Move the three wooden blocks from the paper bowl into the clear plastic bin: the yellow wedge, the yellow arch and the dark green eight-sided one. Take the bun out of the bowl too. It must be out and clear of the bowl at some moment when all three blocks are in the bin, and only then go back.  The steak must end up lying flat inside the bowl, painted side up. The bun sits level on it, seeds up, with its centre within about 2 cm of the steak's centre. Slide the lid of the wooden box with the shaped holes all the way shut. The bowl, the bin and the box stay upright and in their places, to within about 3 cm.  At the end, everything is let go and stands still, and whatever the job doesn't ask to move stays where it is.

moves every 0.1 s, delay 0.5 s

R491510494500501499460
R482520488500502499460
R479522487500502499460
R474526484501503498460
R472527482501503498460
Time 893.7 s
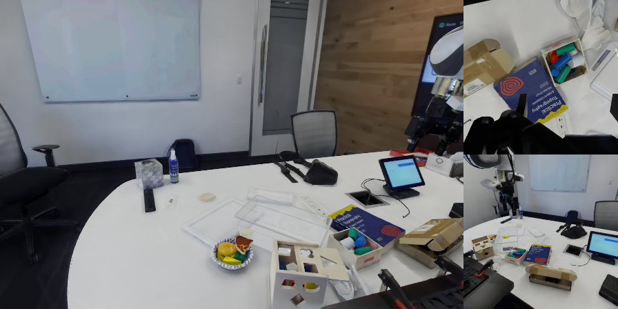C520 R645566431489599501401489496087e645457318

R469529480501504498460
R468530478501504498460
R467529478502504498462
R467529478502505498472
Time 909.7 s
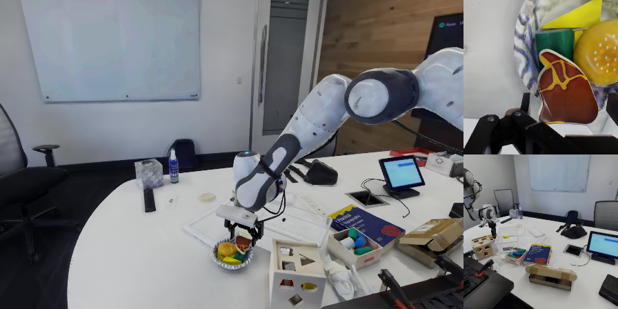C520 R515660444500600500411500546081e579516386

R500500500501500500460
R500500500501500500460
R500500500501500500460
R500500500501500500460
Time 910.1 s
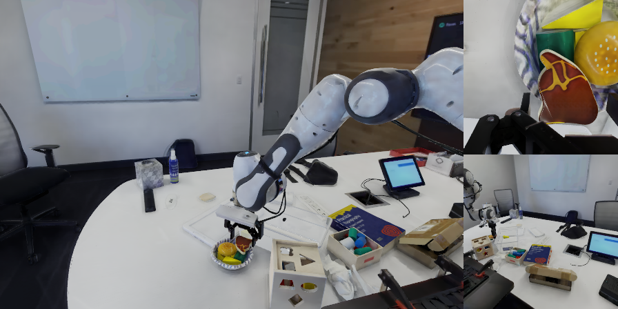C520 R515660444500600500411500545078e579516386

R500500500501500500460
R500500500501500500460
hold
hold
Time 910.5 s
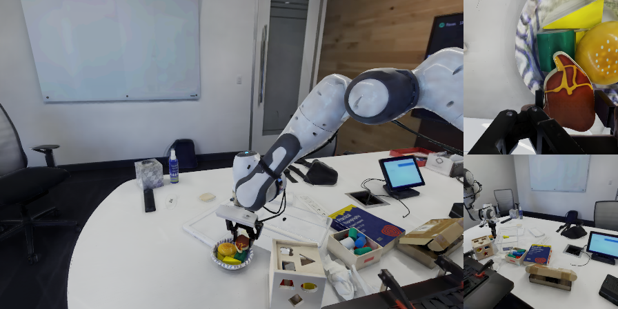C520 R515660444501600500411501545057e579516386

hold
hold
hold
hold
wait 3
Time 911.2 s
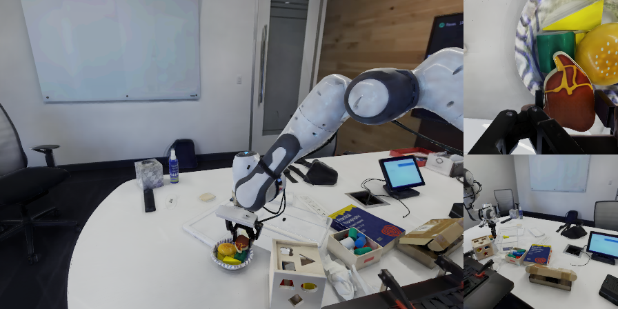C520 R514660444501600500411501545057e579516386

hold
hold
R504490496
R506479493
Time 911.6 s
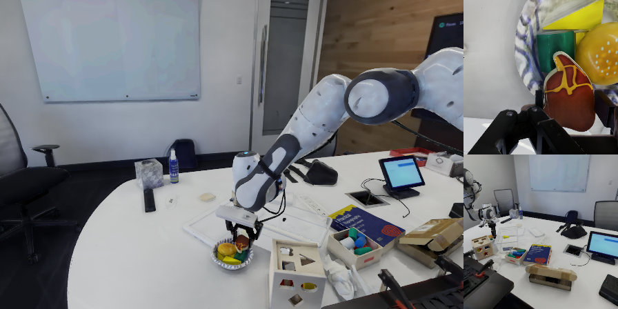C520 R515660444501600501411500545057e579516386

R496466483500495500490
R485454474500491500490
R474457466499486499490
R469465461499483499490
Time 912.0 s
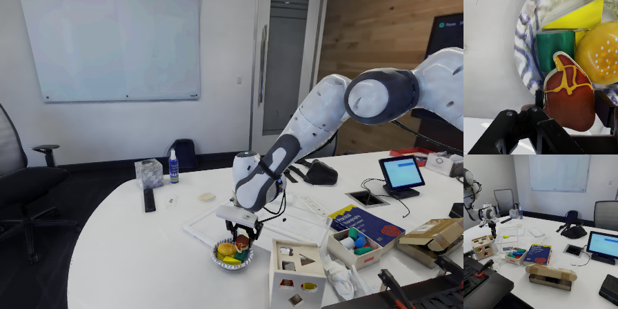C520 R515660444500600501411500545057e579515385

R469475460498481498490
R481485471498485497490
R482491473498485497490
R480493474498484497490
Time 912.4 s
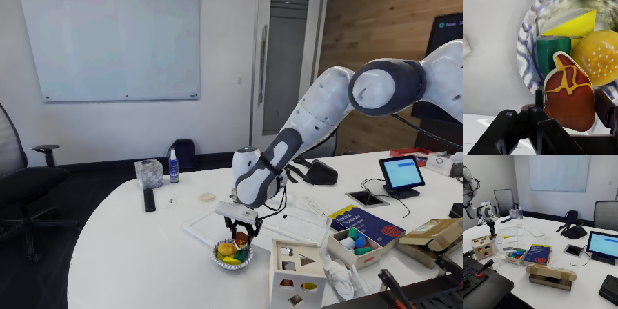C520 R511652440499600502409498541057e579510383

R473494470499482497490
R477494477499485497490
R474497475499484497490
R473501475499483498490
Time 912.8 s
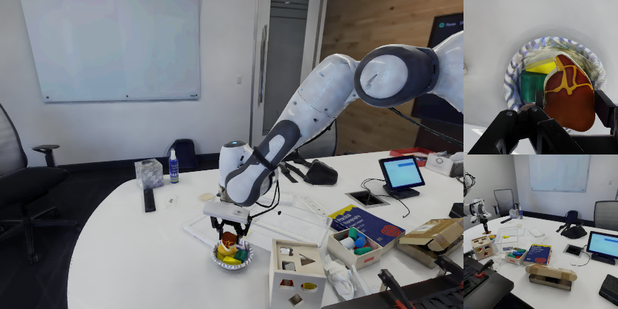C520 R501647430498600502404498528057e576506377

R469505472499482498490
R475506479499485498490
R474511478499485497490
R472514478499484497490
